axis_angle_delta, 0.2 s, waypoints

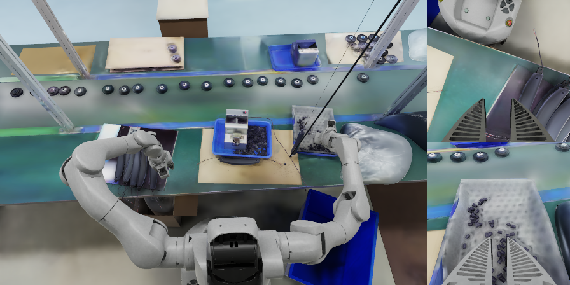R 640 -546 59, 59 -10 -80, -18 -98 -1, 26. L 448 287 109, 11 0 -99, -32 95 -4, 48. Camera -95 39 1341, 49 0 -87, -4 -100 -2

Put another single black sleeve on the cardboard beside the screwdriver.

right position: 1.8 -0.4 0.0; rotation: -0.45 -0.45 -0.77 0.9; gripper: 3.0
left position: -0.4 2.5 -0.1; rotation: 0.01 0.48 -0.88 4.7; gripper: 4.8
